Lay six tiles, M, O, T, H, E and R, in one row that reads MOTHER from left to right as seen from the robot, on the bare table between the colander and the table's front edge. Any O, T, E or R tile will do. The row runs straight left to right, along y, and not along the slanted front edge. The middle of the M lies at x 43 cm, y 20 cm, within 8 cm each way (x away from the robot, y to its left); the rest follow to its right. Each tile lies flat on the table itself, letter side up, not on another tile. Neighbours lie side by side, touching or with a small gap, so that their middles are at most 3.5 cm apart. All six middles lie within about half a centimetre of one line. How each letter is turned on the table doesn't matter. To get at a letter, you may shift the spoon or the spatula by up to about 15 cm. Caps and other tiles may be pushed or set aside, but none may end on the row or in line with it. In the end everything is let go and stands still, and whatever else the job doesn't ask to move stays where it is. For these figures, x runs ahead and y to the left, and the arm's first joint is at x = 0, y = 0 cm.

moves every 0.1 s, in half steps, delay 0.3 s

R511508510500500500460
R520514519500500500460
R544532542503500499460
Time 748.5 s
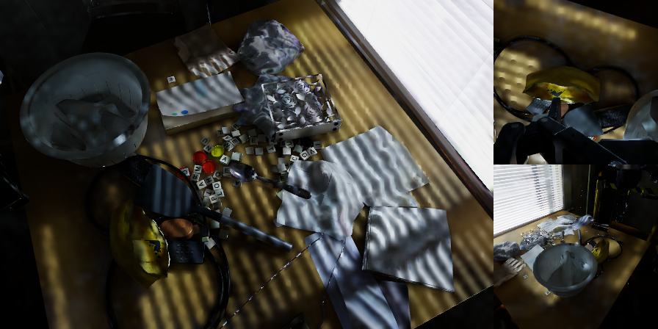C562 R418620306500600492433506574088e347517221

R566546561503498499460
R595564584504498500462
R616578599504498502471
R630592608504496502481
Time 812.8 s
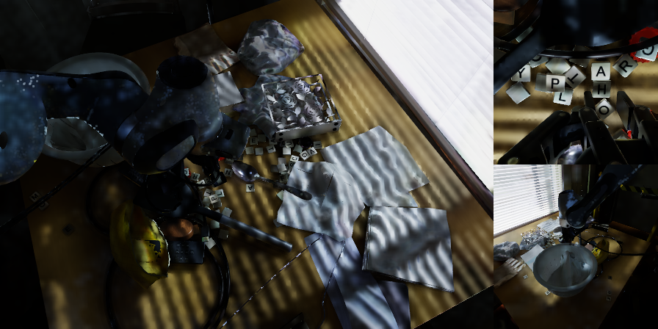C562 R477693343501600501455500589029e407560273

hold
hold
hold
R498502499
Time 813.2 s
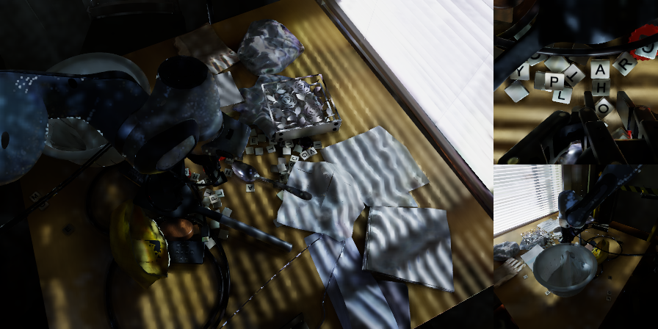C562 R478693344501600501455500589029e407561274

R496504500
R495508497
R495512497499498502500
R495512497
R495510497
R496506498
R498504499
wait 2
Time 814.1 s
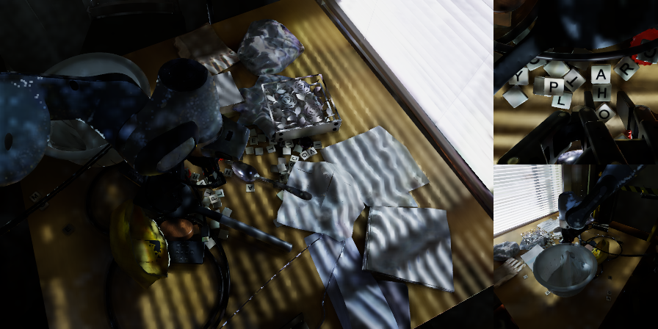C562 R477694343501600500454500589029e407561274

R500502500500500500471
R500502500500500500471
R500500500500500500474
R500500500500500500483
R500500500500500500483
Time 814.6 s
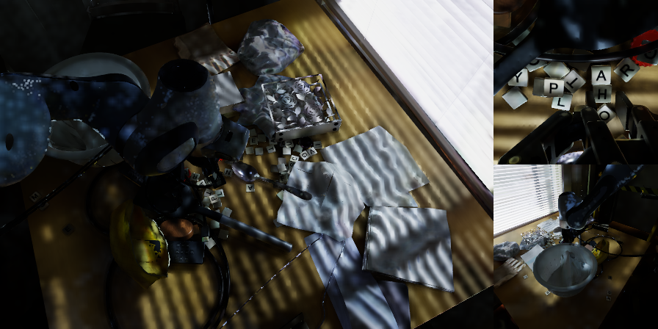C562 R477694343501600500454500589022e407561274

R500500500500500500483
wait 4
R501480498
R501460498
R495410487
R491364473
R463334431498496504490
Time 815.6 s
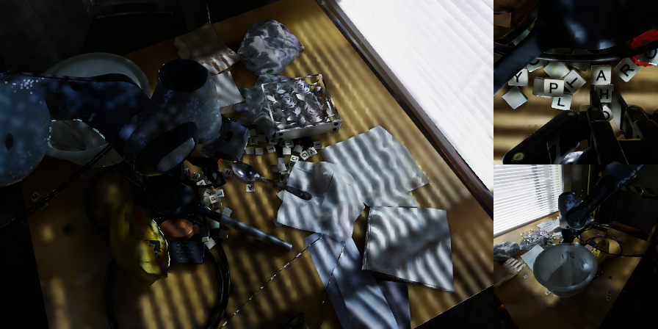C562 R477694343501600500454500589017e407561274

R433322391496494505490
R395354351497486505490
R366390328496482507490
R338432321496476507490
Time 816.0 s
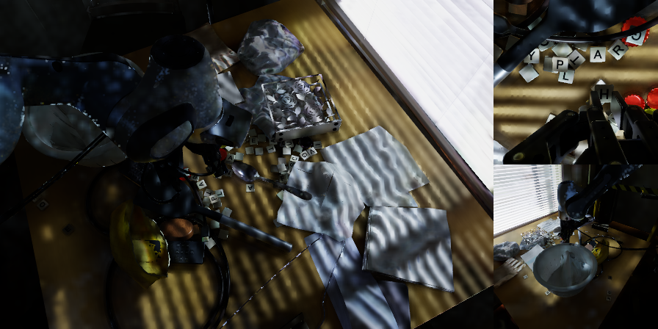C562 R479676341503600501454500589017e402550268

R324456327500472504490
R308474346503468504490
R300482362504466502490
R289494399504466502490
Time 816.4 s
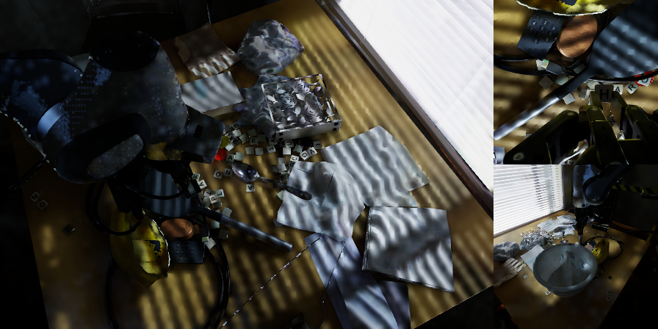C562 R464664320501600499446502584017e389532255

R284504428503466499490
R286522473503468499490
R291536504503472499490
R312552535503478499490
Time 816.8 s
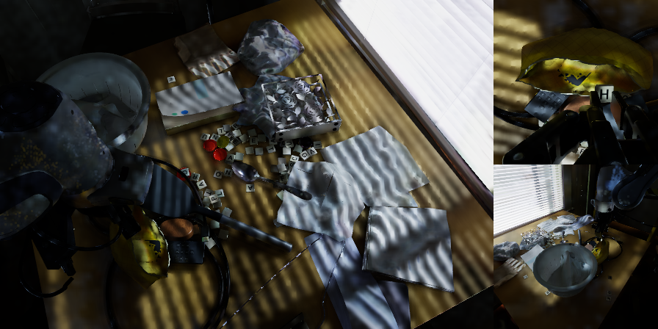C562 R437665305500600499433500575017e375523246

R332562556501486498490
R377576560501494498490
R413590560
R452594543
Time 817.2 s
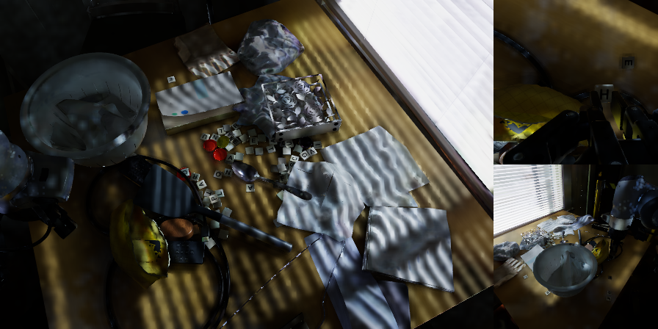C562 R408672311500600500424500565017e368521246

R477592533
R496574522
R503560517
R503542512
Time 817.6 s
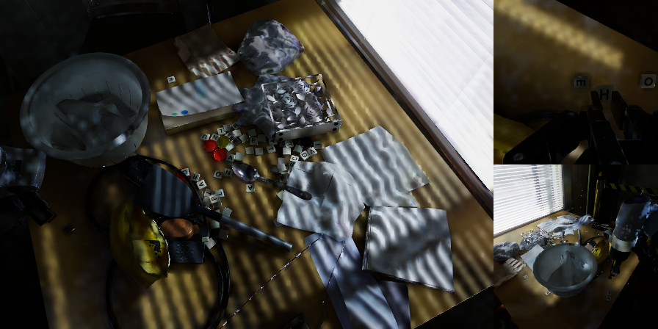C562 R396684318501600501423500563017e373525255

R500528509
R499516506
R497506505
R496500503
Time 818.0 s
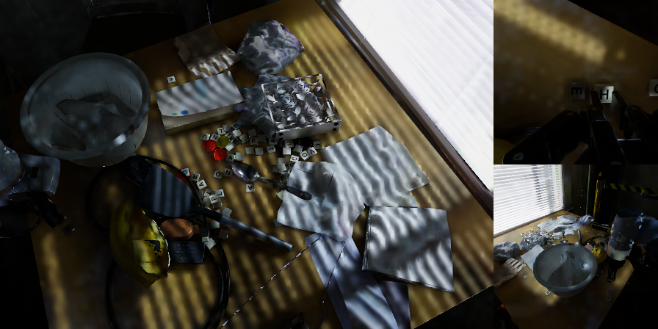C562 R397692319500600500423500564017e378530263

R496498503
R497498501
hold
hold
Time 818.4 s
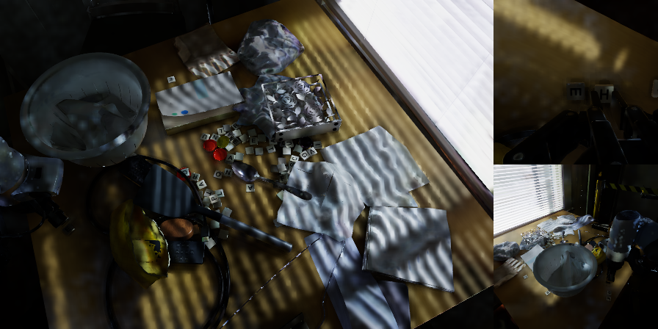C562 R397693320500600500423500564017e379531264

hold
hold
hold
hold
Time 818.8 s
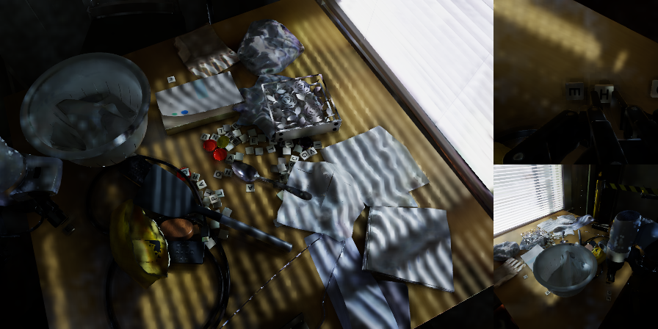C562 R397693320500600500423500564017e379531264

R498502499
R497504501
R497504501500500500514
R497504501500500500507
R500504500500500500507
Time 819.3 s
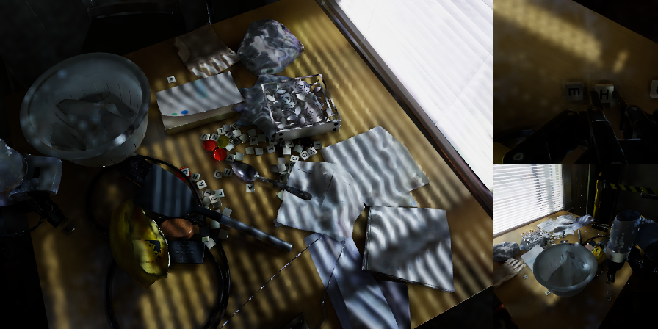C562 R397693320500600500423500564017e378531264

hold
R501484498
R499464497
R506424483
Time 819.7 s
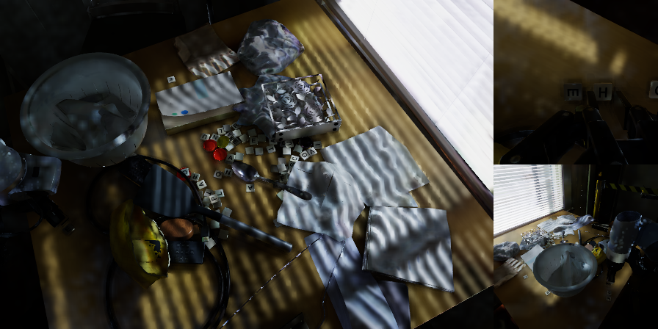C562 R396693320501600500423500564024e378531264

R512388466
R547372427499496502500
R577372393498490499500
R613392379498482499476
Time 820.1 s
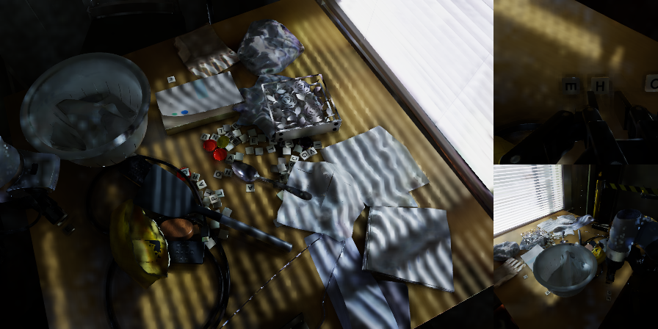C562 R397688321500600501424500565024e376528259

R632414380498478499476
R648438408499472502479
R657454434498468504489
R661468485500462504500
